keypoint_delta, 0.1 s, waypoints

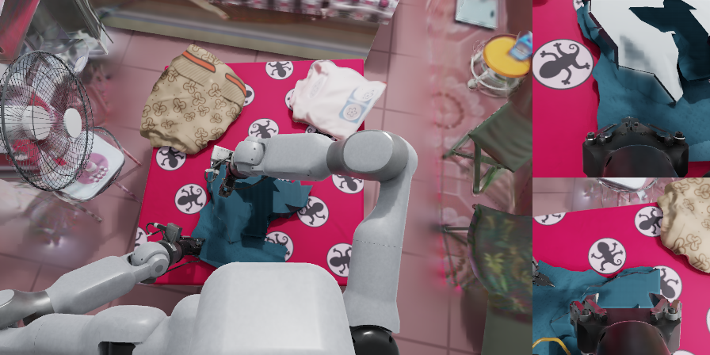R -148 1121 375, -36 93 8, 21 0 98, 86. L -222 1246 202, 34 88 33, 89 -19 -41, 0. Camera 1277, 0 94 33, 100 0 0

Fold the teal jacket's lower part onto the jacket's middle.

R501500502499501495503501504 L498503498498502497498502497
